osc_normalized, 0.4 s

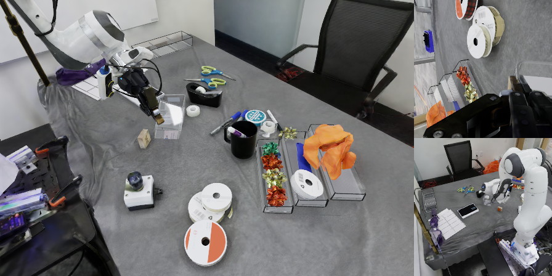R 465 -150 156, 5 -81 -58, -2 58 -81, 3. Camera 267 -716 612, 39 62 -68, 82 -58 -5

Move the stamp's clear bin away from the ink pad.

[0.106, -0.106, 0.007, 0.126, 0.311, 0.277, 0.99]
